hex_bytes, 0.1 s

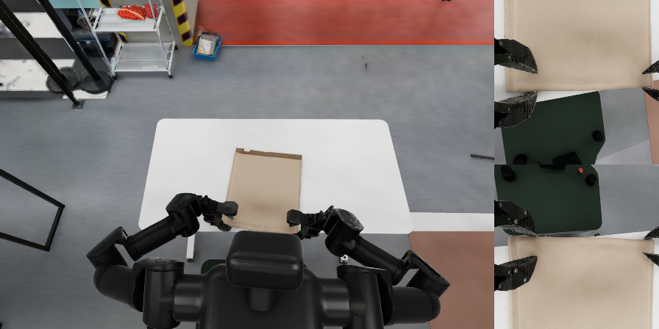R 172 1213 291, -41 91 8, 14 -3 99, 34. L -86 1212 325, 42 91 -5, -15 1 -99, 33. Camera 1228, -1 89 45, 100 1 0

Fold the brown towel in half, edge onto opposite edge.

8048057F6800800800FFF8007FC7F1800800800FFF
